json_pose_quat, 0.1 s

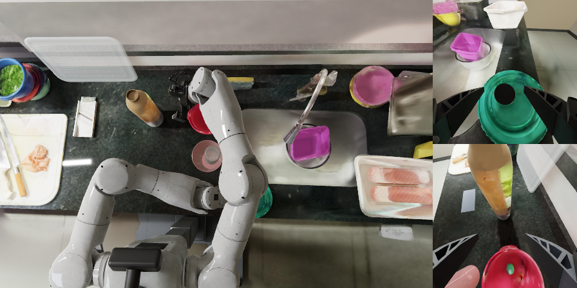R 557 -34 213, 0 55 -84, 99 -14 -9, 89. L 231 -343 71, 9 -74 -67, -99 -12 1, 89. Camera 242 -198 1173, 17 1 -98, 3 -100 -1
{"right": {"position": [0.557, -0.034, 0.213], "rotation": [0.218, -0.731, -0.620, -0.187], "gripper": 0.089}, "left": {"position": [0.231, -0.343, 0.071], "rotation": [0.271, 0.685, -0.604, 0.303], "gripper": 0.089}}

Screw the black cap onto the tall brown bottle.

{"right": {"position": [0.556, 0.021, 0.203], "rotation": [0.314, -0.654, -0.629, -0.279], "gripper": 0.090}, "left": {"position": [0.231, -0.344, 0.071]}}
